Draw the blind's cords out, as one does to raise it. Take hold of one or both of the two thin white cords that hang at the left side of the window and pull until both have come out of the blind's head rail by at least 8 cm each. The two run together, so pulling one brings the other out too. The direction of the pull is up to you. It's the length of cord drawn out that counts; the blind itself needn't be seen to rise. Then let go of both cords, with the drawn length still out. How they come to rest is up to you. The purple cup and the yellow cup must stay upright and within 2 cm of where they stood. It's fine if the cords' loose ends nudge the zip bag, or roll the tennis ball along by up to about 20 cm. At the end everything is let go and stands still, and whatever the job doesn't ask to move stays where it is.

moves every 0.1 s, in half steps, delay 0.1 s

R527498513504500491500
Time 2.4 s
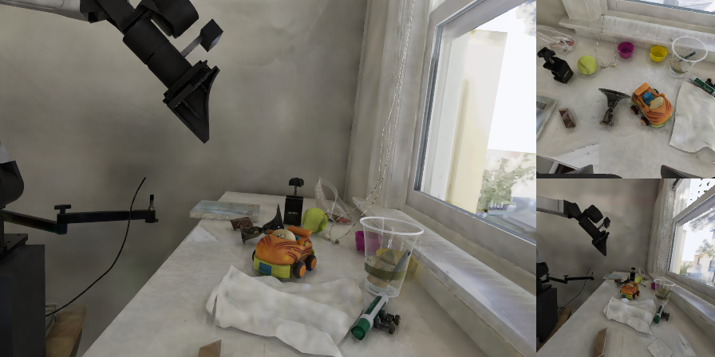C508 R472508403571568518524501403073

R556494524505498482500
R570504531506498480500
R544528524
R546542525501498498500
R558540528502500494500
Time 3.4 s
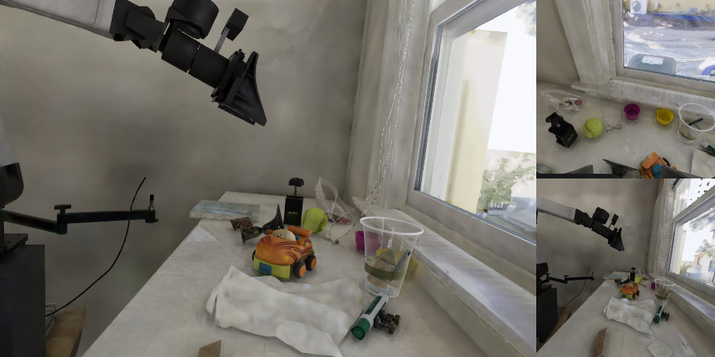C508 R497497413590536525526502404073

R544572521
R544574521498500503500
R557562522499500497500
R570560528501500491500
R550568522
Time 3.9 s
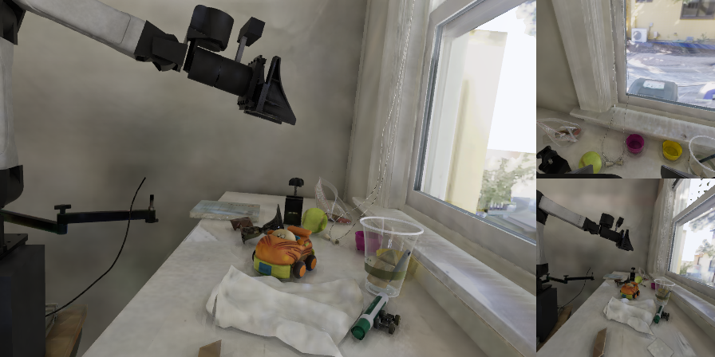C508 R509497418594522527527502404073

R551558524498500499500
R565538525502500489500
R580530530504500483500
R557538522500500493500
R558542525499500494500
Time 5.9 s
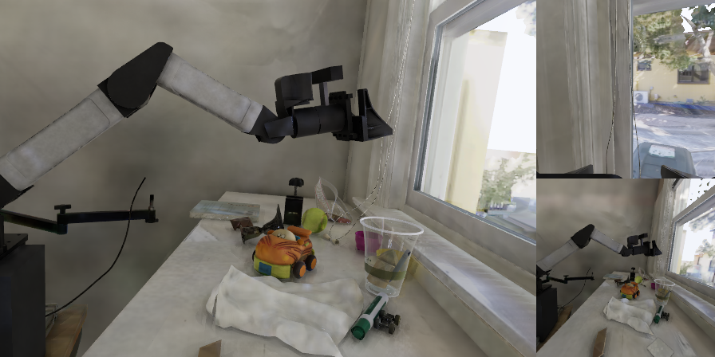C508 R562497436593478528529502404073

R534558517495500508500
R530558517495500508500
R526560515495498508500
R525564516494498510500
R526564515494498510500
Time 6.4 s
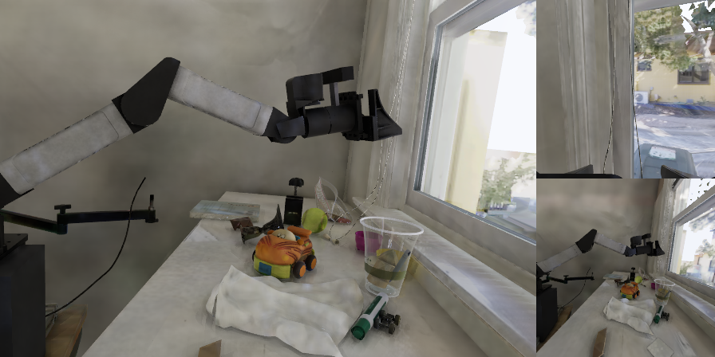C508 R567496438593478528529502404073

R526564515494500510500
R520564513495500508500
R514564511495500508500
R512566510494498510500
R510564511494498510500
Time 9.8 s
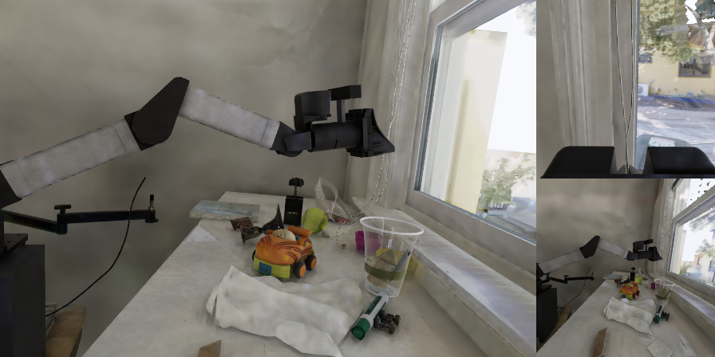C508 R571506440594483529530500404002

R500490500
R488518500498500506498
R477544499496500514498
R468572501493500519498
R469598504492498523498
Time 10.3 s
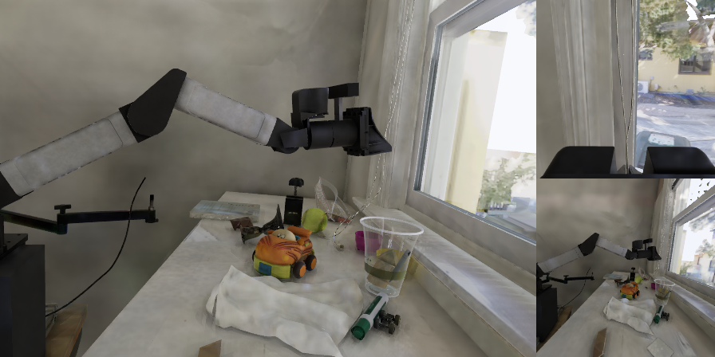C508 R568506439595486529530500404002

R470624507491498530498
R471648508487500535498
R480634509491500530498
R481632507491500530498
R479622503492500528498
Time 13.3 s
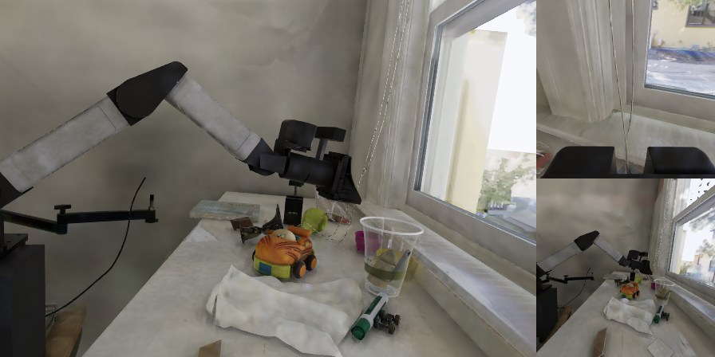C508 R556537440594517530530500405002

hold
hold
hold
hold
R500498500500500500535
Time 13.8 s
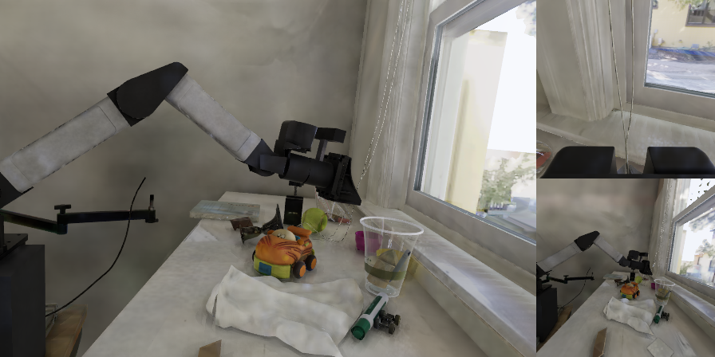C508 R556538440594517530530500405002

R500498500498500499535
R467466488497500505540
R434420477495500511540
R409366468495498511528
R450316482505498489511
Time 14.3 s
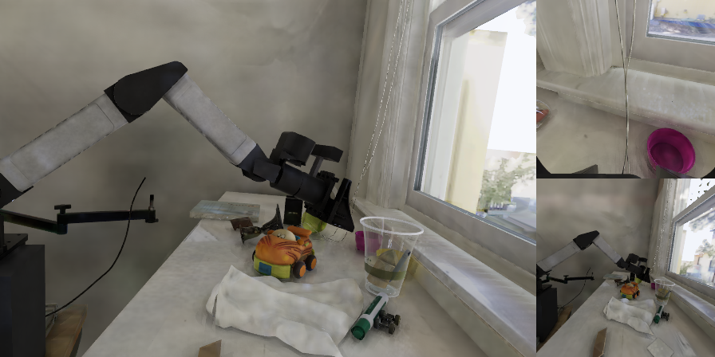C508 R546552436588538528530500405069

R489308498511498472500
R504358505510498473500
R465388492503496492500
R426380479500496504500
R440370483
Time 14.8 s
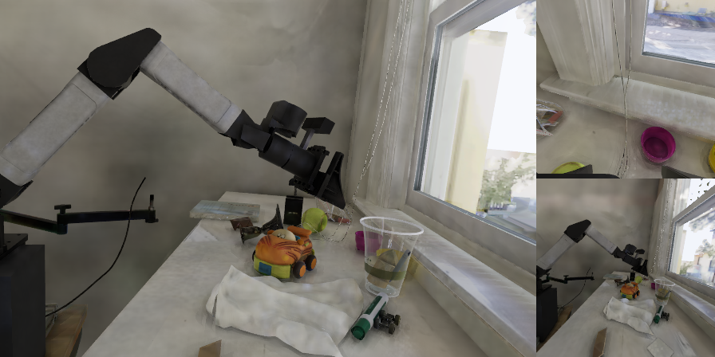C508 R538539433586542527531500405074

R479350499508496477500
R460352491505496484500
R460388491504496491500
R474396495504496486500
R496402502507496481500
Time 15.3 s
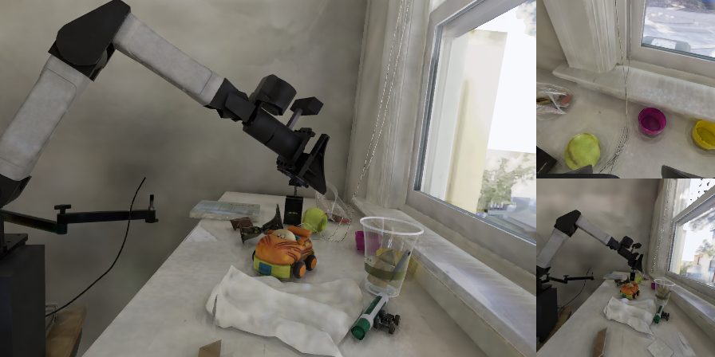C508 R529530430583548527531500405074

R496418502506496483500
R496420502505496484500
R497420501505498484500
R497424501505498484500
R500438500504498486500
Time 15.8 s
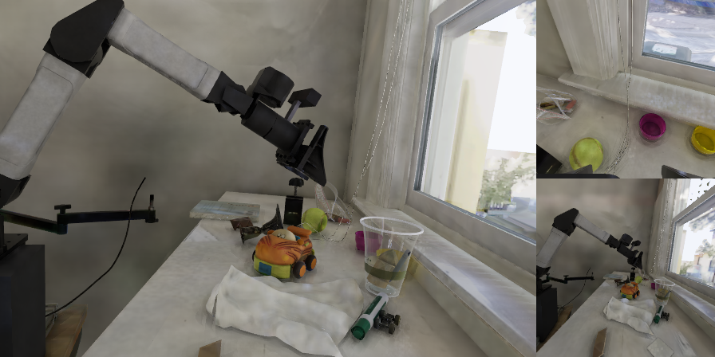C508 R528525431585545529532500405074

R500462500503498492500
R503488499
R503504499
R504504498
R504504498
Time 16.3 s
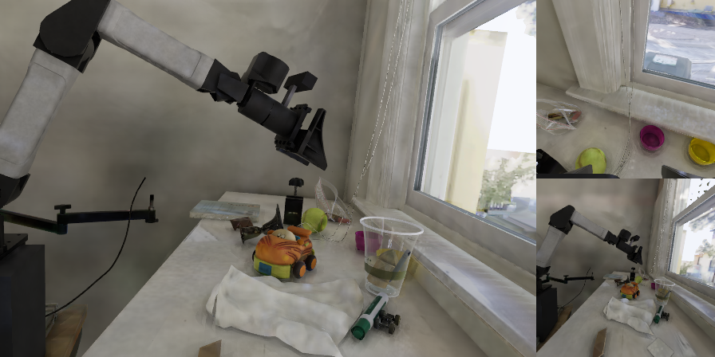C508 R528518431586540531533500406074

R504504498
R504504498
R504504498
R503502499
R504502500
R504502500
R504500500
R503502502
R502504501
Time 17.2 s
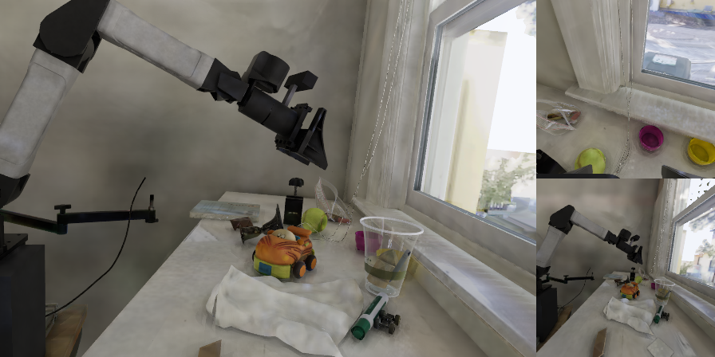C508 R528518431586540530533500406074

R502506501
R502508501
R502508501
R502506501
R500506500
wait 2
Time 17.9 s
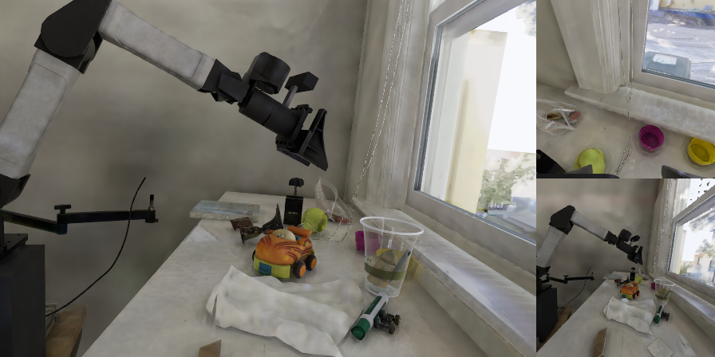C508 R528518431586541530533500406074

hold
hold
hold
hold
hold
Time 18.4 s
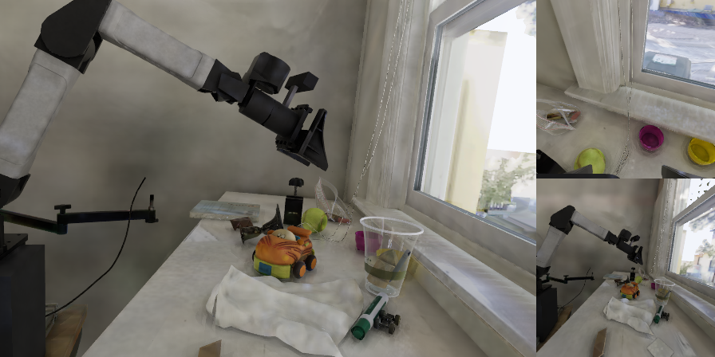C508 R528518431586541530533500406074

hold
hold
hold
hold
hold
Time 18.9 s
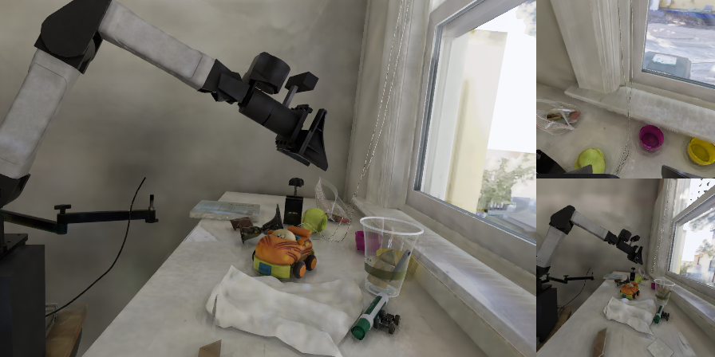C508 R528518431586541530533500406074

done
